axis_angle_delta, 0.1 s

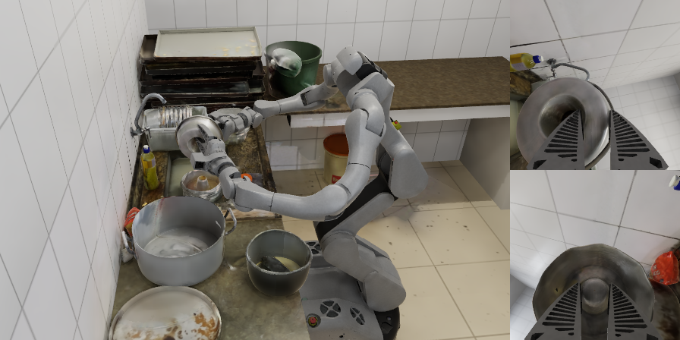R 576 -54 301, 65 74 15, 27 -4 -96, 48. L 573 -5 352, 35 -93 10, -21 3 98, 47. Camera 517 1574 1254, -8 -82 -56, -100 10 0

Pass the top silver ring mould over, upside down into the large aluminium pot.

right gripper: 2.0
left rotation: -0.13 0.55 -0.83 0.1; gripper: 2.0
